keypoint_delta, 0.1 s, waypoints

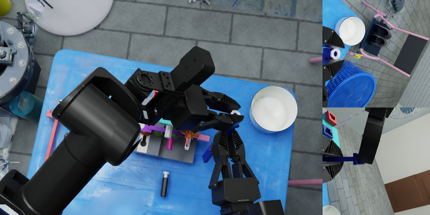R 134 895 132, -11 12 99, 94 35 6, 8. L 143 847 165, 82 57 -3, 20 -34 -92, 20. Camera 1089, 0 98 21, 100 0 0

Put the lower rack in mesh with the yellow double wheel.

R500499501487497499510505500 L500501500497504520504491483
